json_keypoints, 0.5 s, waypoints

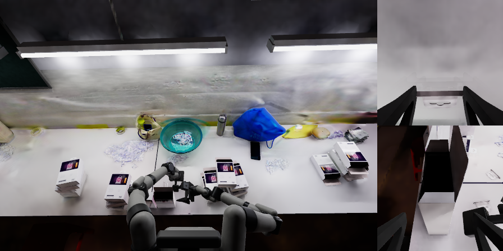R 316 74 175, 0 90 -43, 100 0 -1, 73. L 480 96 31, 17 -1 -99, 4 100 0, 50. Camera -90 -18 1289, 65 2 -76, 0 -100 -3
{"right": {"points": [316.6, -34.1, 226.6, 269.9, 74.3, 175.2, 363.0, 74.2, 174.8]}, "left": {"points": [460.2, 97.9, 149.6, 481.7, 131.5, 31.1, 478.6, 61.4, 31.4]}}

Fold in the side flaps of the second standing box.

{"right": {"points": [316.6, -34.1, 226.6, 269.3, 74.3, 175.2, 363.6, 74.2, 174.8]}, "left": {"points": [480.6, 122.7, 239.1, 496.5, 151.6, 119.9, 493.2, 92.1, 120.0]}}
